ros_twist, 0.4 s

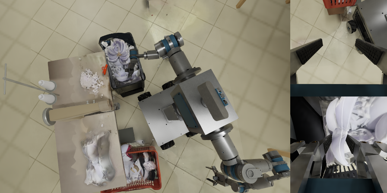R 254 -541 -135, 20 -8 -98, -34 -94 1, 42. L 0 613 -104, 34 -15 -93, -43 -90 -1, 91. Base. Camera 306 -41 1394, -7 -14 -99, -90 43 0

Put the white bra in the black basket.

right_twist: {linear: {x: 0.002, y: -0.001, z: -0.015}, angular: {x: 0.00, y: 0.00, z: 0.00}}
right_gripper: {position: 0.002}
left_twist: {linear: {x: 0.000, y: 0.000, z: 0.000}, angular: {x: 0.00, y: 0.00, z: 0.00}}
left_gripper: {position: 0.093}
cmd_vel: {linear: {x: 0.000, y: 0.000}, angular: {z: 0.000}}
